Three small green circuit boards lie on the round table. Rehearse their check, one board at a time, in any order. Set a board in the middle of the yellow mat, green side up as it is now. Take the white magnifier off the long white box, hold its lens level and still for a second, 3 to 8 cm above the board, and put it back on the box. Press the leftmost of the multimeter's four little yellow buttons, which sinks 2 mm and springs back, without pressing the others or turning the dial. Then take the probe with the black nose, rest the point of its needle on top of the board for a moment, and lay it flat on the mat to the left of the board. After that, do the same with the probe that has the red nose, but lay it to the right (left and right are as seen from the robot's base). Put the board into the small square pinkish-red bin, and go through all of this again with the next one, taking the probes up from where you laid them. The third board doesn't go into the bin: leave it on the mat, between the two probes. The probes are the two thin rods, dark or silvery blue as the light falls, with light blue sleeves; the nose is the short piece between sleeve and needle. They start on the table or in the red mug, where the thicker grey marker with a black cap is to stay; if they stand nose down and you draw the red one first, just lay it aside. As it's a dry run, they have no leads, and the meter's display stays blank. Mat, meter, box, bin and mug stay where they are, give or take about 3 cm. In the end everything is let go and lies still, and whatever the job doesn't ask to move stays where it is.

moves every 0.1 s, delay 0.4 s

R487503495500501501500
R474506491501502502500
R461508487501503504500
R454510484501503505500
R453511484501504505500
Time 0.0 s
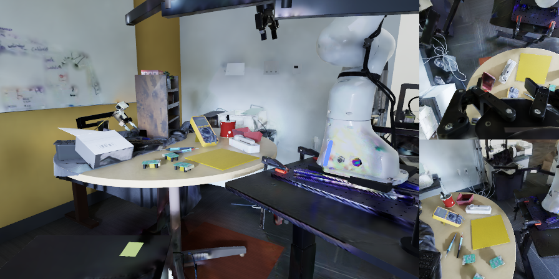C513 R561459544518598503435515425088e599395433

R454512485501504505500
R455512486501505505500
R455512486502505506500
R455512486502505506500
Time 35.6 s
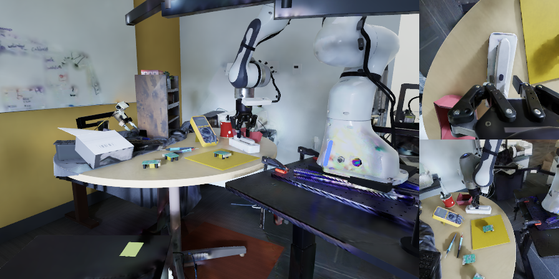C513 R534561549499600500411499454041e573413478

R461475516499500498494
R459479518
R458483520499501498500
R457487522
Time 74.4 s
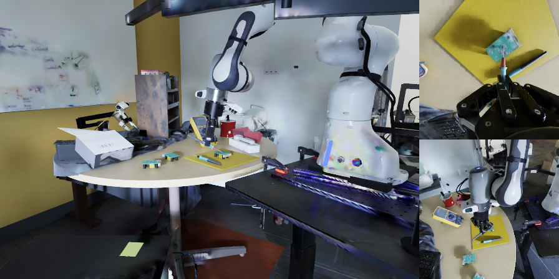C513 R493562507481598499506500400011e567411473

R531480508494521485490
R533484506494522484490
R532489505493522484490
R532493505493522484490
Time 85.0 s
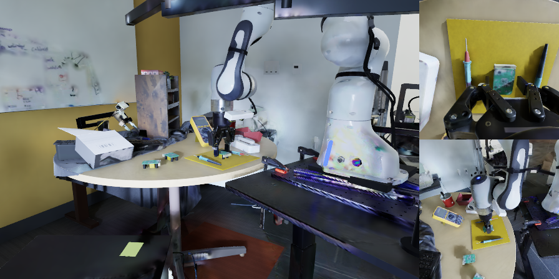C513 R508573508500600499429499430056e559414471

R502480506500501500460
R505461511500502500490
R511456523500503499490
R518456530499504499490
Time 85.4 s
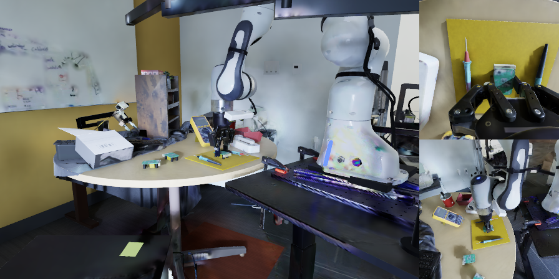C513 R508573508500600499429499429043e559414471

R522462533499504499490
R524472534498504500490
R524479535497504500490
R523483535497504500490
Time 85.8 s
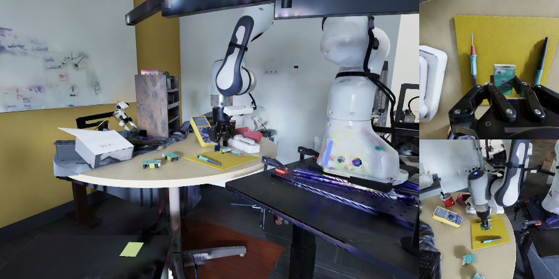C513 R509567514499600501428501431043e562411469

R522485536497503499490
R521486537497503499490
R520488537496503500490
R519490538496503500490
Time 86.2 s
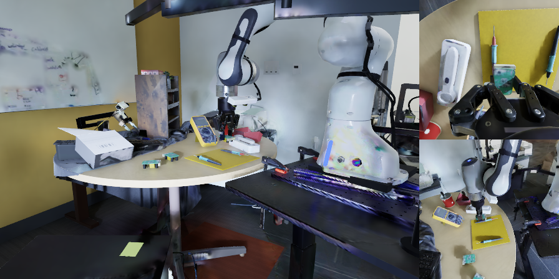C513 R515559526499600503424501435043e568408468

R519493539496504500490
R518495539496504500490
R517497539496503501490
R517498540496503501490
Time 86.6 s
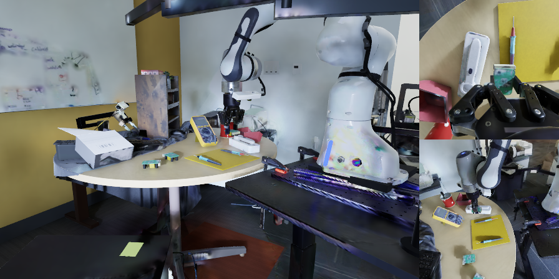C513 R521555539500600503421502439043e571409471

R516498540496503501490
R516499540496503501490
R516499540496503501490
R515500540496503502490
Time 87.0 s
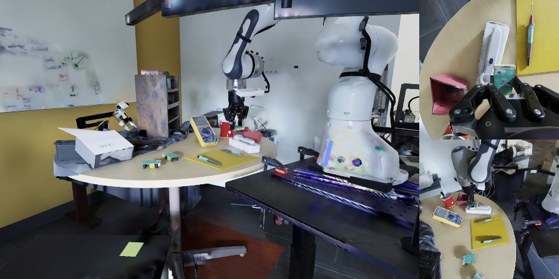C513 R528553552501600503418503443043e573410475

R515501541496503502490
R515502541496504502490
R515503541496504502490
R514505541496503502490
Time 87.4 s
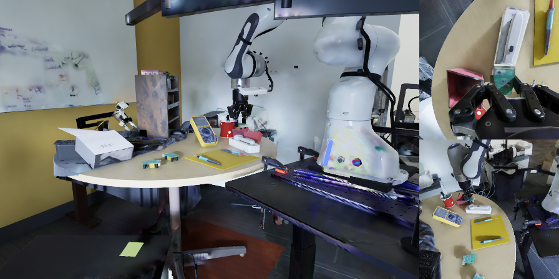C513 R534552565501600503416503446043e574414480

R514506542496503502490
R512514538496503502490
R510521534496503503490
R504530521496501503490
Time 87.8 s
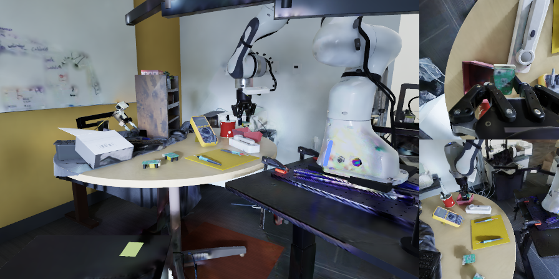C513 R540552578502600503413503451043e575419486

R499533511496500503490
R495532503496499503490
R493522501497499503490
R493517502499499503490
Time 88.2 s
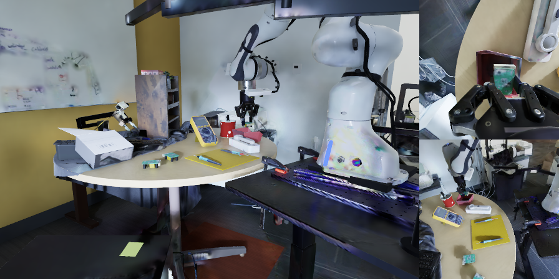C513 R546556589502600503411503454043e575425493

R493513502499499504490
R493511501499499504490
R494511500499499504490
R494509500499499503490
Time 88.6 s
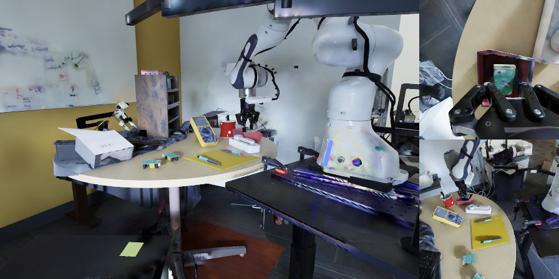C513 R546565591503600501411503455043e574432498

R494509500499499503490
R494509500499500503490
R494507500499500503490
R494505500499500503490
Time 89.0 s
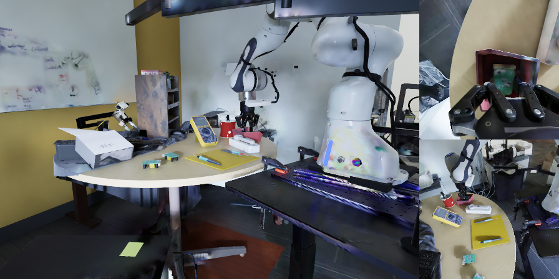C513 R546569591503600501411503455043e574434499

R494504500499500503490
R494502500499500503490
R494501499499500503490
R495501499499500503490
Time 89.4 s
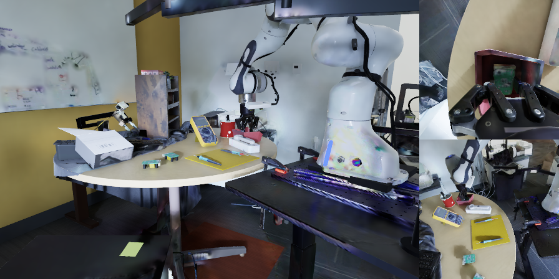C513 R546571591503600501411503455043e573436500

R495500499499500503490
R495500499499500503490
R495500499499499503490
R496500499
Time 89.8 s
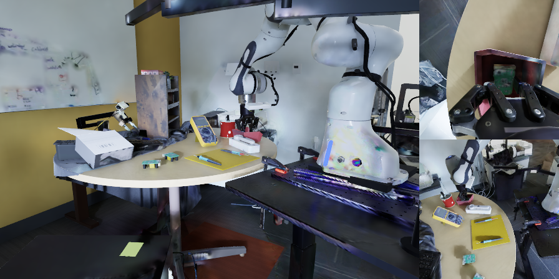C513 R546572591503600501411503455043e573436500

R497501500
R498501500
hold
hold
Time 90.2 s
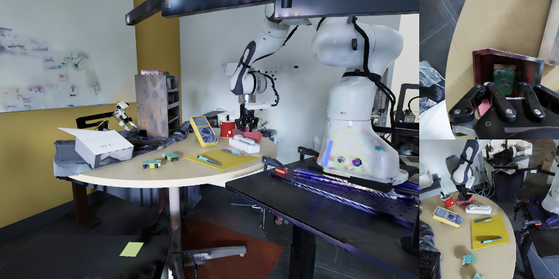C513 R545572591501600500411501455043e573436500

hold
hold
hold
hold
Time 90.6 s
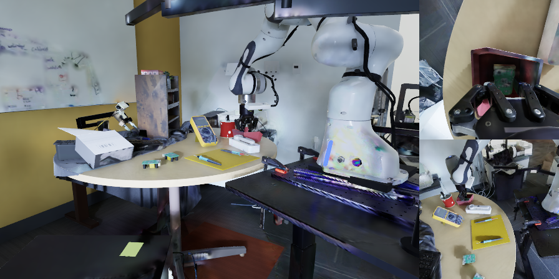C513 R545572591500600500411500454043e573437500

hold
hold
hold
hold
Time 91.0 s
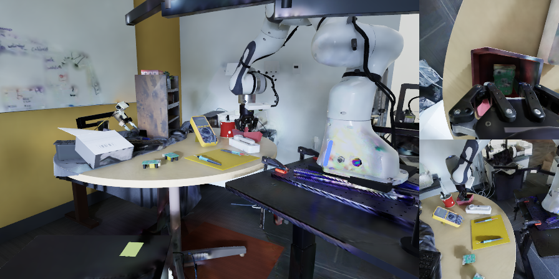C513 R545572591500600500411500454043e573437501

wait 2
R500499499500500500514
R500499499500500500511
R500499499500500500511
R500499499500500500505
R500484499
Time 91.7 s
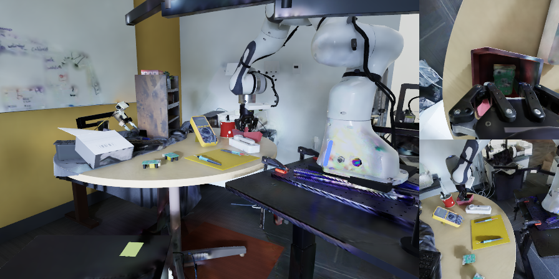C513 R545572591500600500411500454043e573437501

R500470499
R497458495
R494451489
R485459477499499499517
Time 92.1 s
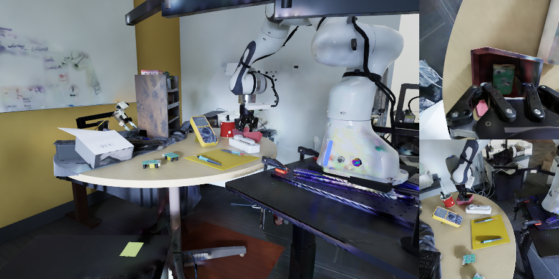C513 R545572591500600500411500454054e573437501

R478469465499498499517
R472481456498498498514
R469488453498499498505
R470491453499500498500
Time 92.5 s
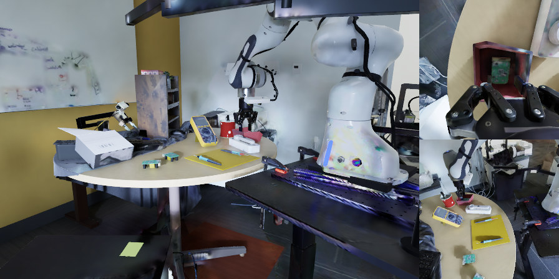C513 R543563593499600501411499454055e574432498

R471492455500500498500
R473492457
R473492459502500498500
R473492460502500498500
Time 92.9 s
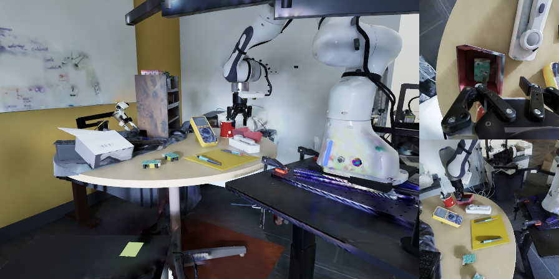C513 R533557584498600500414498450071e572426493

R473492460502500498500
R473493461502500498500
R473493462503500499500
R474494462503499499500
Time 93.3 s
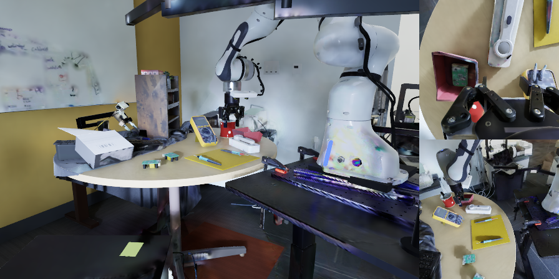C513 R522557573499600498415498447071e568423488

R474495462503499498500
R474495463502500498500
R473496463503500498500
R473496464503500499500
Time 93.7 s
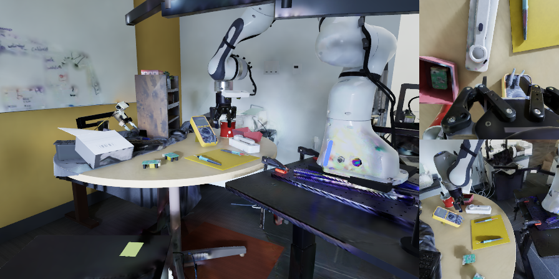C513 R511556562498600498417497445071e565421484

R473496464503500499500
R473497464503500499500
R473497465503500499500
R473497465503500499500
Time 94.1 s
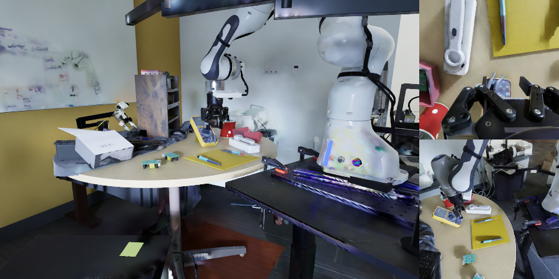C513 R501556551499600497418497442071e561419480

R473498466503500499500
R473498466503500499500
R472499466503500499500
R472500467503500499500
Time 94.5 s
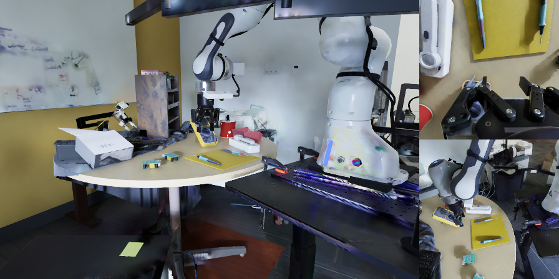C513 R490556540499600497420497440071e558419476

R471502468503499499500
R470504469503499499500
R469505470
R467508471503500499500
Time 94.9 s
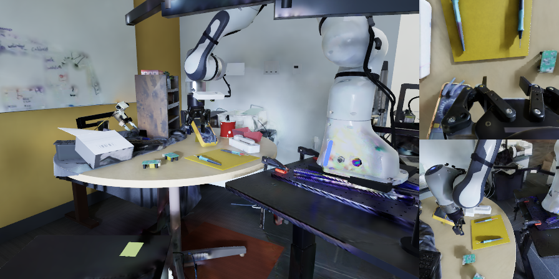C513 R480556530499600497422497438071e554419473

R466509472
R475508482
R478510485502501499500
R481510489
